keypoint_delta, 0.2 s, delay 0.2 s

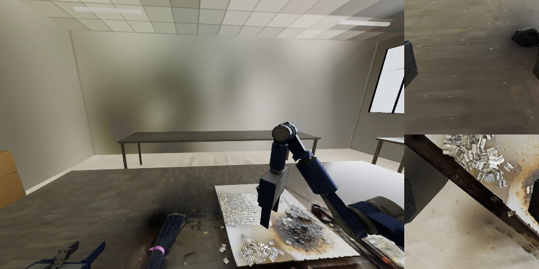R 245 392 388, 0 100 0, 71 0 70, 86. L -401 493 350, 0 35 93, 100 1 0, 86. Base. Head 0 13. Camera 628, 0 23 97, 100 0 0

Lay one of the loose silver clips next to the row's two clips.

R500500500 L500500500 B519499508
